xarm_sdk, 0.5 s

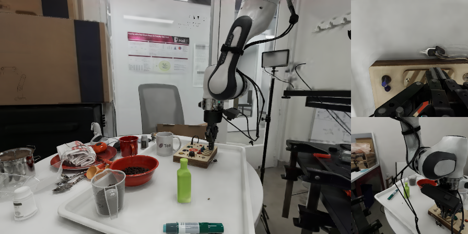R 474 -226 62, -1 1 -100, 7 100 1, 0. Camera 335 482 322, 40 -90 -18, -92 -40 1
arm.set_servo_cartesian([474.0, -225.9, 62.3, 179.6, -0.7, 176.0])
arm.set_gripper_position(0)

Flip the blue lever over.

arm.set_servo_cartesian([499.8, -233.2, 57.7, 180.1, 0.0, 177.0])
